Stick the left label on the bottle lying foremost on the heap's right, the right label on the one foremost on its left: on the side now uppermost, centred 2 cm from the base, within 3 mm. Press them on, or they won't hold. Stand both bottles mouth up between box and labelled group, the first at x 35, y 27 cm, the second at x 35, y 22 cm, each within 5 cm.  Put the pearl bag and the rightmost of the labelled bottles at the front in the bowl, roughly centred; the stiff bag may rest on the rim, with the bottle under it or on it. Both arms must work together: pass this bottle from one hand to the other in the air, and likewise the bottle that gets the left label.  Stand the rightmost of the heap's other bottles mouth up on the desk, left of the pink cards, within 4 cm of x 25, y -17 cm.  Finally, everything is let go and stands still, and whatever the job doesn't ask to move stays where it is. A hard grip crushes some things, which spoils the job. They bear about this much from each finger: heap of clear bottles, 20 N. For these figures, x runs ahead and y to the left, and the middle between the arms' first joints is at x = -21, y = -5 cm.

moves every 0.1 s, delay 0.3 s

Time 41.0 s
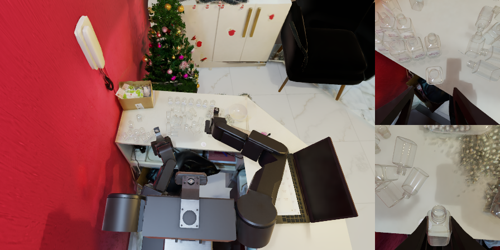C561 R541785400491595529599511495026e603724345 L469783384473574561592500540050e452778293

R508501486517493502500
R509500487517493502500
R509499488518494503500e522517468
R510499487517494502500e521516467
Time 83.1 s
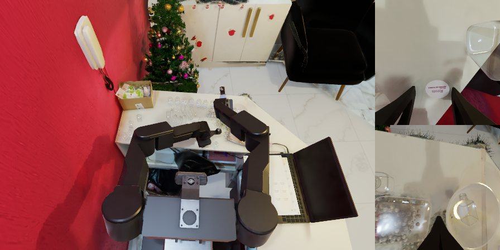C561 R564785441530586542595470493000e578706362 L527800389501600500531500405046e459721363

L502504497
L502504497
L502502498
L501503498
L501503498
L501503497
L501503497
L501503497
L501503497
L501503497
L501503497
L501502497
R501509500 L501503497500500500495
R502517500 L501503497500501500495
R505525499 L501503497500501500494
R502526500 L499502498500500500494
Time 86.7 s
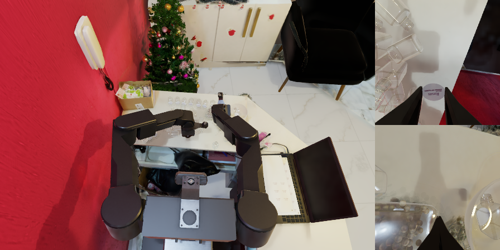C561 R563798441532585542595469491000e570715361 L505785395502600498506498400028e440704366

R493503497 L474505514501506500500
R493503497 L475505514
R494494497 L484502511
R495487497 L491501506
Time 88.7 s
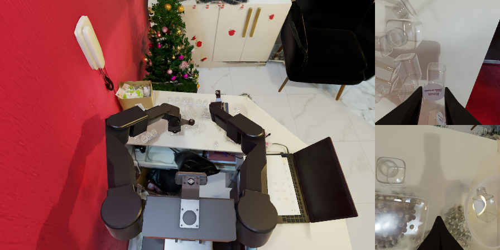C561 R559790438529586541595471494000e576711361 L489789403500600500499500400028e435701366

hold
hold
hold
R497502509505501505500 L502504498
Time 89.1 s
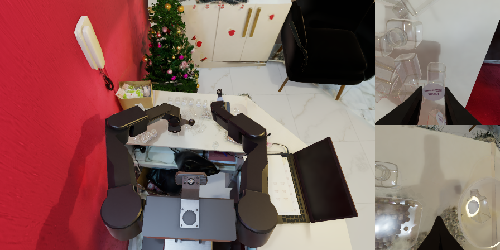C561 R561789439530586542595470493000e577711361 L489789403500600500499500400028e435702366

R494503518511501510500 L502508497500499500500
R495507519512503513500 L502510495
R500515515510505513500 L502510496
R498527509505505509500 L502508497
R495533506502504505500 L500507499
R490531501500503503500 L499508499
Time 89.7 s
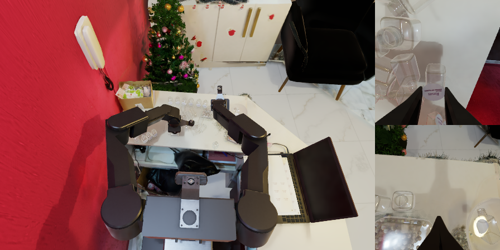C561 R558787448518579559598486489000e576713360 L489791403500600500500500400028e435703365

R492525496498502502500 L499509499
R501515497498503501500 L500508499
R506510498499504500500 L501507499
R498509491 L502506499
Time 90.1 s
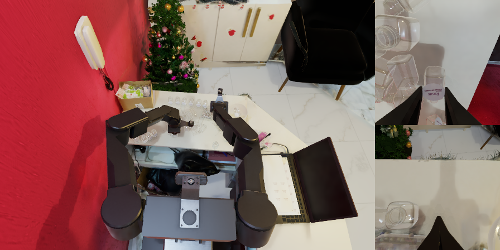C561 R555796450515578561599490489000e571719359 L489792403500600501500501400028e436704365

R491509483 L502504499
R486509478498498503500 L502503499
R492507478498498502500 L502504498
R498506480 L502496497
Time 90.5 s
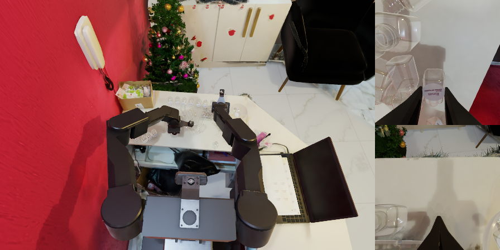C561 R557797449519577561598489484000e572720359 L489793403500600501501501400028e436704365

R495506480e519511491 L501489495
R493507485e511511493 L506484489
R493509490498499503500 L513482482
R497493497 L521483479501502498500
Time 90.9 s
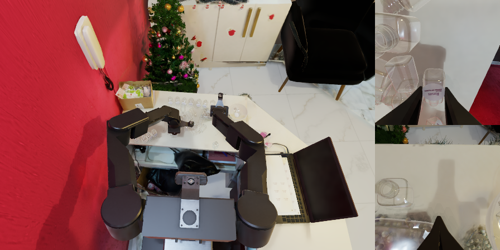C561 R557796443518577561598488485000e578721357 L489793402499600500501500400028e436704365

R501478501 L529484479501503498500
R497476502500494502510 L538487484501505497500
R495476505502487502510 L541491489501505498500e520506504
R498489499501490501510 L534493493500504498500e518506504
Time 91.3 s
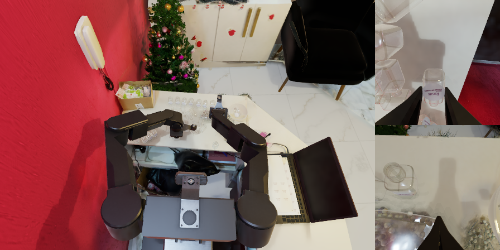C561 R555796440516580558599490486000e582721356 L494790395498600500502500400028e436705365

R499499495500489500514 L535496492499504497500
R492502494499484501513 L532501493499504499500
R496504494499489500508 L524500496
R501501496500489500514 L524504496500502500500
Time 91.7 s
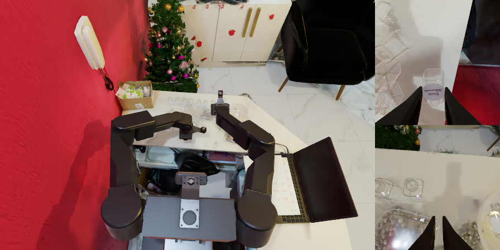C561 R553788442505578562600493501014e588717355 L507788391500600501496501400028e442706366

R495500496500484501513 L519509497
R501499497500490500508 L512509499500500500500
R502499498501490500514e510500496 L507504499
R495500495501483501513e510500496
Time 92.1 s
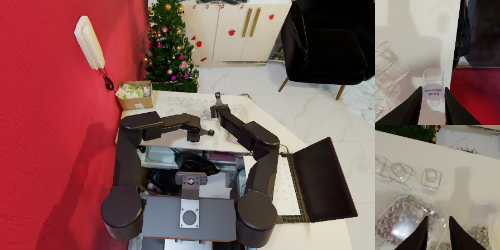C561 R549789440489579561597495523032e593716354 L516789389500600501493501400028e449707367

R495502494499483503520 L497501502
R501502497500484501514 L498500501
R504502499500484500520 L498500501
R508501501500484500514
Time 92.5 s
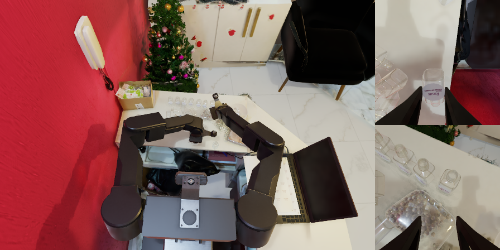C561 R545788437473578557589498545050e596715353 L518790389501600501492501400028e451708367

R511502503501487500520
R511503504501489499514
R508504503500492499508
R504503503500491499514
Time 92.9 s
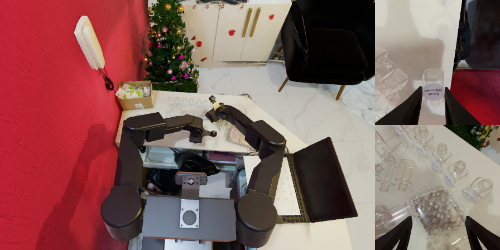C561 R541787435455576548573500568074e596713353 L518790389501600501492501400028e451708367

R496501501500486500513
R493501503500490500508
R498501507
R502502505
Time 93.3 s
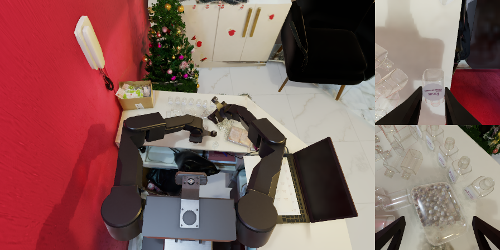C561 R543788432446575538559501581092e595711355 L518790389501600501492501400028e451708367

R501503502
R500502502
R499502502
R499502502
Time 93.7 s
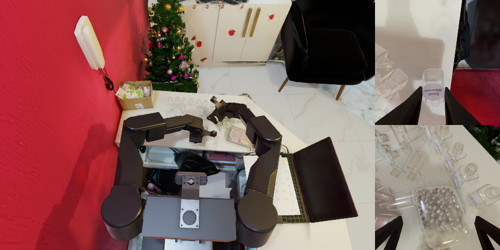C561 R542788434446575537557501582093e591710356 L518790389501600501492501400028e451708367

R497501500
R497500500
R498500499
hold
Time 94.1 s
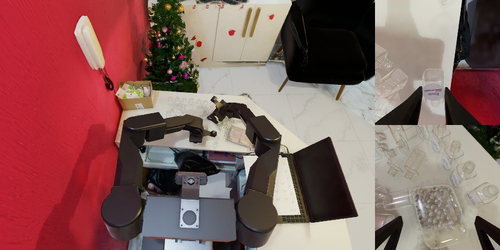C561 R543788434446576538558500582093e591710357 L518790389501600501492501400028e451708367

hold
R498500499
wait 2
R500506503502499499500 L500504500500506500500
R501511507504498498500 L500508499500512500500
R502517506 L498509502500507501500
R506519504 L502505502
R510522501499503498500 L503502501
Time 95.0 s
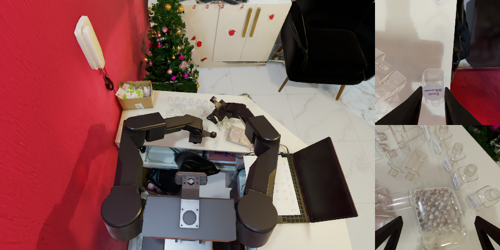C561 R541789435446575539555497583093e588711357 L517792388501600500484500401028e451708367

R510524499498503498500 L502501500
R507519498 L502501500500500500521
R506514500 L502501500500500500521
R506510500 L502501499500500500513
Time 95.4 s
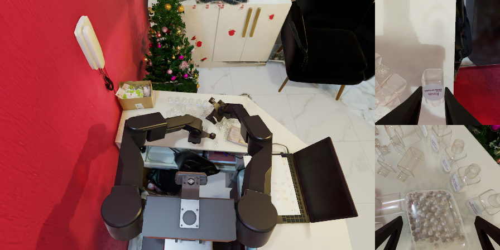C561 R541795436446575539555496583093e582713359 L517793389501600500483500402028e453708367

R507509500
R506507499
R505506499
R505505498499501500495 L500500499499500493500
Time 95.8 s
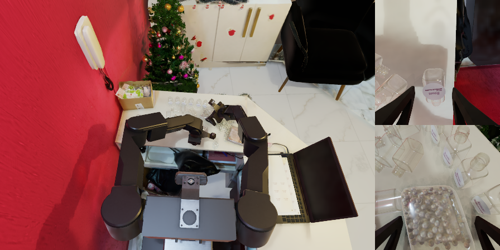C561 R541797437447575540556496583093e579715359 L518793389501600501483501402048e453708367

R505505499500501499495 L499500499499499485500
R504505498500501500494 L494500499498497482500
R503504497499500500494 L490499498497497482500
R504502499499500500494 L495497498497498482500
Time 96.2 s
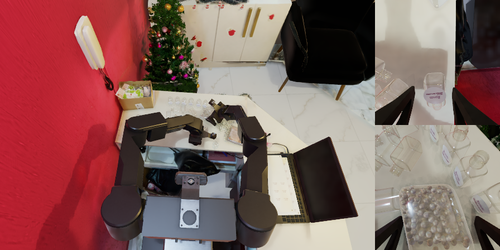C561 R542798437447575540556496583088e578715359 L520793389510599500482502402048e450709367

R504500502500501500494 L499495496497499481500
R503500502501501499494 L497495498498498481500e471515487
R499500500500500500494 L495496499498497482500e471516486
R499500498499499500494 L496496498497497481500
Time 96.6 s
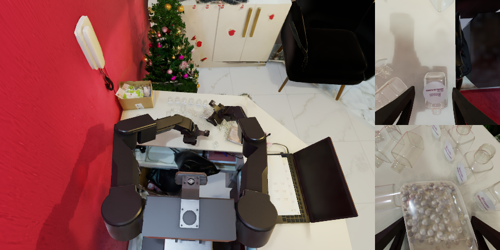C561 R543799436447575539556497583080e578716359 L518793389535594496485502401048e439712364

R499500499500499500494 L496496499498498481500
R498485499500500500494 L494496502498497482500
R499472498500500500494 L492497503498496482500
R498461495500498503495 L491499506498495483500
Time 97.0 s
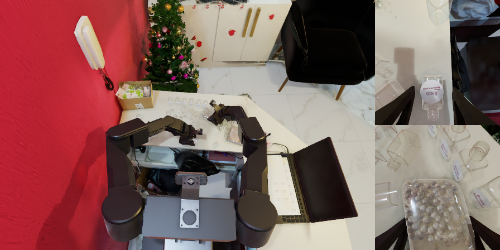C561 R543799436448575540557496582073e580715359 L518792388559581493486502401048e431718360

R501455501502499503495 L489500506498495483500
R502450505503501504507e535482492 L489499506498496483500
R507454502501502503500e534485490 L489499506497495483500
R523471502500505503500 L490506507499495491500
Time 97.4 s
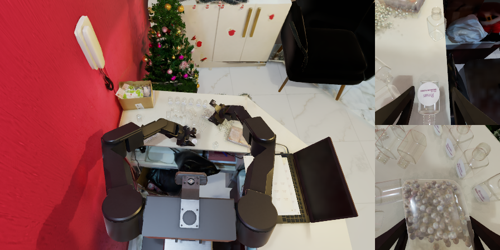C561 R544791434450578538556496583072e589712357 L517791388578562492488502401048e426722356

R535484505500508502500 L491513506500497499500
R532491506500508502500 L495509504
R532493505500507502500 L496508505
R533496505499508502500 L499508502
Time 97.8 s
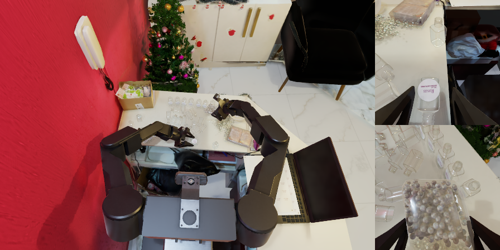C561 R551782434452578540561497579072e599708354 L515793388586550492491501400048e425726354

R533496506499508501500 L500508501e503509497
R539497507500509500500 L500507500e502508497
R545498508500511500500 L500503502499498498500
R542499507499510501500 L500500504
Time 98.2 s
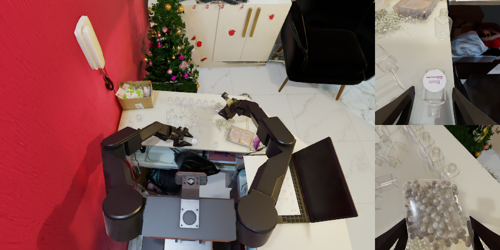C561 R560781435454578543566498575072e604707351 L514796389585551493491501400048e425727354

R544501506499510501500 L500499504500498499495
R545501507499511500500e511505492 L500499503500499499495
R541500505499510500500e510505492 L500498502500499499494
R529499504500507501500 L500499503500499499494
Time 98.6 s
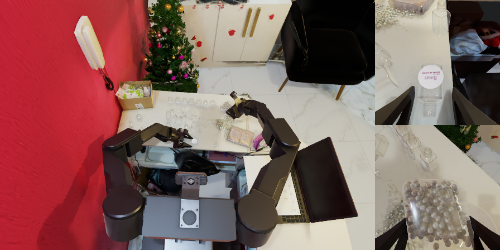C561 R572781437459579546573498568072e607707349 L514797389586551493491501400046e426728353

R517498502500504501500 L500498503500499499494
R509497502 L500499502500499500494
R508497502 L500499501500499500494
R508497502 L501499500500500499494
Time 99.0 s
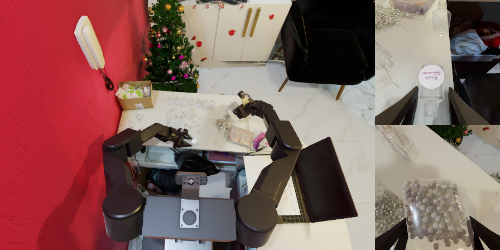C561 R581782437462579548578499563072e609708348 L514797389586550493492501400036e426728353

R508498502 L500499499500500500494
R507498501 L499493500501501508494
R506499501 L497487499503503516494
R504499500 L498480499505505518495
